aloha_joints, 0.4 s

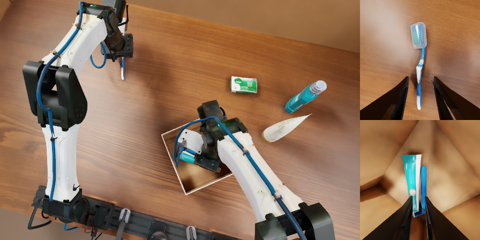R joints 31 103 63 -53 -8 -51, 240 -78 41, -13 9 -99, 98 -14 -15, 23. L joints 2 144 125 -62 -3 -13, 524 284 26, 16 5 -99, 31 -95 0, 48. Camera 145 -21 763, 26 6 -96, 25 -97 0
[0.035, 2.518, 2.184, -1.073, -0.054, -0.232, 0.50, 0.549, 1.806, 1.108, -0.932, -0.141, -0.897, 0.24]

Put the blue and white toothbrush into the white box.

[0.044, 2.549, 2.205, -1.072, -0.051, -0.234, 0.51, 0.549, 1.806, 1.108, -0.932, -0.141, -0.897, 0.25]
